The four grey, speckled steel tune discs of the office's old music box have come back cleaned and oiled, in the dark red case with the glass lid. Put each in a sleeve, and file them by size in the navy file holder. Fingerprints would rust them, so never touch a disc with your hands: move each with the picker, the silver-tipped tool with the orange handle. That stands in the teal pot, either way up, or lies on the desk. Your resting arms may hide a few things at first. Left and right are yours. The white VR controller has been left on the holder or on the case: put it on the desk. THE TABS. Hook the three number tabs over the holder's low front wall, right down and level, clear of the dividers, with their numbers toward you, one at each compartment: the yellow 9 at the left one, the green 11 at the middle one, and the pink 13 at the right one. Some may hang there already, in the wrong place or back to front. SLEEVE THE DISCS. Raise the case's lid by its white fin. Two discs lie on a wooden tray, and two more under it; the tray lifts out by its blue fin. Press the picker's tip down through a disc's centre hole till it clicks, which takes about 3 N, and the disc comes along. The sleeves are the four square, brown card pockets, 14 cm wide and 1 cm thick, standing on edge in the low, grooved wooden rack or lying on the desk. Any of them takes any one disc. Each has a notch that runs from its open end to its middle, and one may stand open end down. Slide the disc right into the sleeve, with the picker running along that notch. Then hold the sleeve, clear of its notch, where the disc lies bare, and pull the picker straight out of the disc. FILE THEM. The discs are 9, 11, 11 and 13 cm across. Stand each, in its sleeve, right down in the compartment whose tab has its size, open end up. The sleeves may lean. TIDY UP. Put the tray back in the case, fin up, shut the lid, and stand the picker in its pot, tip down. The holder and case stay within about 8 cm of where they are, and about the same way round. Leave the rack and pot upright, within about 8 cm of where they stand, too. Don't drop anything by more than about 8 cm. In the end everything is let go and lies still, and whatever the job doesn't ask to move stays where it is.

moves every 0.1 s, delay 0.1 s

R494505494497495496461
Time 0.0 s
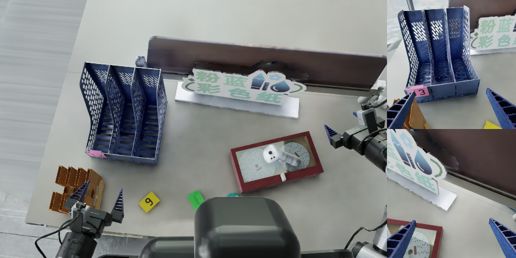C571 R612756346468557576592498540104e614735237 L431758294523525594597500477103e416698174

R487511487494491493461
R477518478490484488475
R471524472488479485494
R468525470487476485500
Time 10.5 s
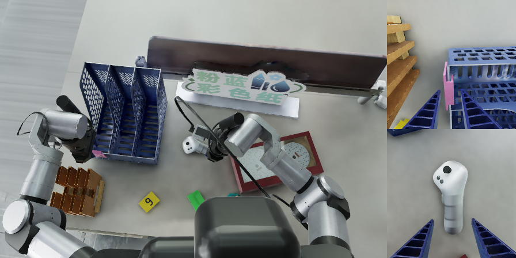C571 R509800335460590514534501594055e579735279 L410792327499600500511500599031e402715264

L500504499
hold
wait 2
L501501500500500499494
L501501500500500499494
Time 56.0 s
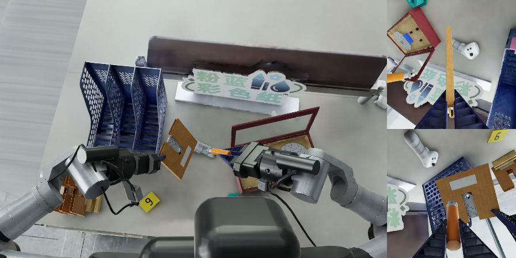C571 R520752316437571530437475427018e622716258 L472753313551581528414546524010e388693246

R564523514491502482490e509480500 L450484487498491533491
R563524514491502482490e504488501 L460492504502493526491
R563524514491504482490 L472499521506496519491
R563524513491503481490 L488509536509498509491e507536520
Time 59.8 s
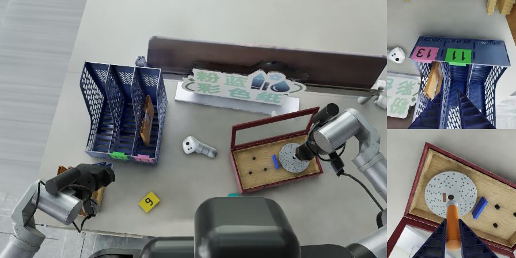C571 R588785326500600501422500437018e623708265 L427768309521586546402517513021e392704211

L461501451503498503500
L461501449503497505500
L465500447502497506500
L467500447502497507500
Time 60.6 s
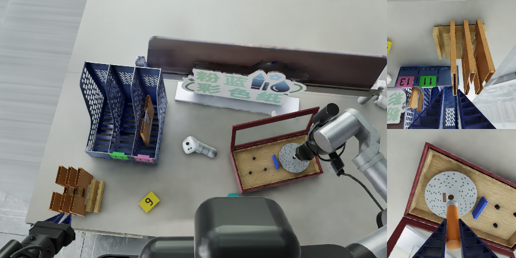C571 R588785326500600501422500437018e623708265 L400770271507584554401502510021e419699172

L500508505e494501504
L500503502e496497502
hold
hold
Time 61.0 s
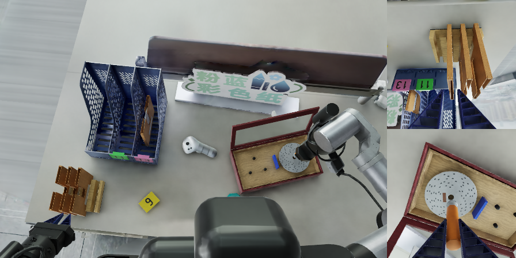C571 R588785326500600501422500437018e623708265 L399772272506584554400501510021e419699172

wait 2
R501504501499500499490 L500504502
R501507501 L501508505
R502509500 L501511508
R502510500 L501513509
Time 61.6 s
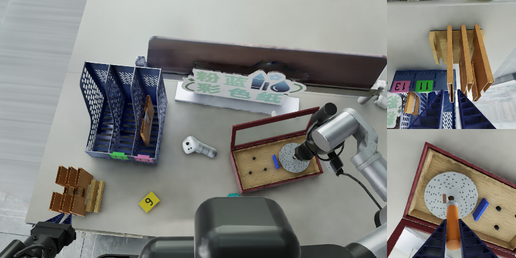C571 R588786326500600500422500437018e622708266 L400775273506584554400502509021e418700173

R501510499 L501513509
R501509499 L501513509
R501509500 L500513510
R501510500 L501513510
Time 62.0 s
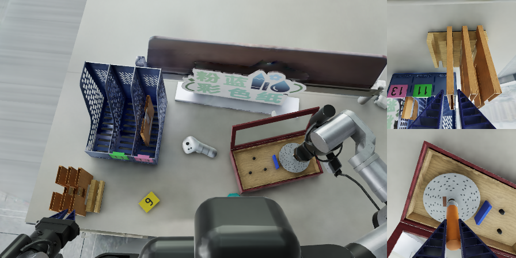C571 R588790326500600500422500437018e621710266 L400780276506584554400502509021e416704175

R501508499 L501510508
R501507499 L501508506
R501504499 L500504503
R501502499
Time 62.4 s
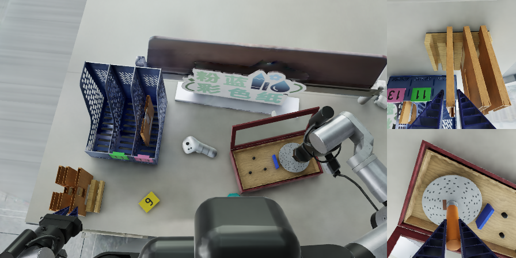C571 R588792326500600500422500437018e621711266 L400784279506584554400502509021e415707178

R501502499
R501502499
R501502499
R501502499
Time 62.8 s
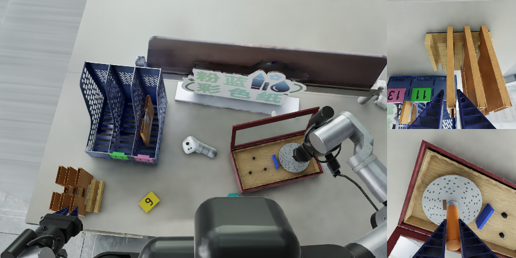C571 R588792326500600500422500437018e621711266 L400784279506584554400502509021e415708178

R501502499
R501502499
R501502499 L499500500500499501479
R501502499 L499500500500499501479
R501502499 L502500501500500500491
R501502499 L501500500500500500491
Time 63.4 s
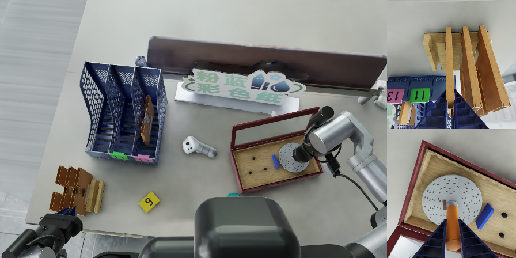C571 R588792326500600500422500437018e621711266 L400784279505584554400501509010e415708178

R501502499 L500500500500500500491
R501502499
R501502499
R501502499
R501502499
R501502499
R501497499 L500494500
R501491499 L500487500
R501481500 L500477500
R501474503 L500470500
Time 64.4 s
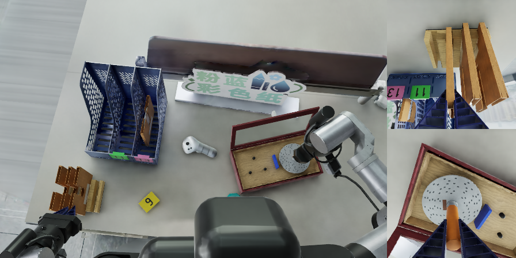C571 R588790325500600499422500437018e621710266 L400780279506584554400501508010e415706177

R491467501502499502490 L516469501500502494491
R481462499503498504490 L533471503499504487491
R464459496504495508490 L548477507499506482491
R453459494505494510490 L556481511501507478491
